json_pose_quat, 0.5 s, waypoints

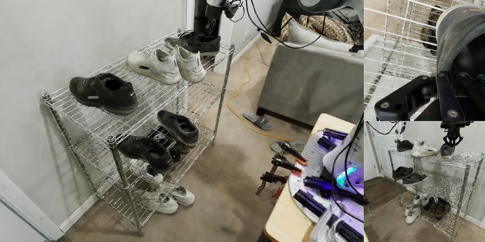R 760 -253 211, 16 5 -99, -32 95 -1, 9. Camera 178 677 634, 46 -58 -68, -78 -63 1
{"arm": {"position": [0.760, -0.253, 0.211], "rotation": [0.082, -0.164, 0.983, 0.010], "gripper": 0.009}}

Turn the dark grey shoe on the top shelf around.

{"arm": {"position": [0.755, -0.253, 0.226], "rotation": [0.070, -0.168, 0.983, 0.015], "gripper": 0.000}}
